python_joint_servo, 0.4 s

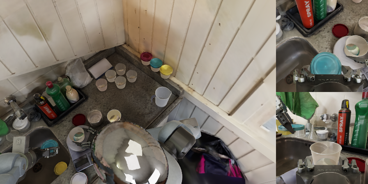R joints -59 54 -21 131 28 -20 34, 414 37 265, 85 49 -21, 50 -87 0, 67. L joints 75 61 -35 -125 -124 18 12, 422 160 329, 34 -33 -88, -69 -72 0, 81. Camera -56 53 1200, 38 -40 -83, -72 -70 0
right.servo_j([-1.031, 0.942, -0.374, 2.293, 0.487, -0.354, 0.594])
right.gripper.move(0.067)
left.servo_j([1.305, 1.061, -0.606, -2.182, -2.158, 0.309, 0.215])
left.gripper.move(0.081)

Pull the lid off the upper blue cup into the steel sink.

right.servo_j([-1.030, 0.934, -0.374, 2.291, 0.484, -0.345, 0.582])
right.gripper.move(0.103)
left.servo_j([1.410, 1.026, -0.536, -2.182, -2.136, 0.230, 0.130])
left.gripper.move(0.040)
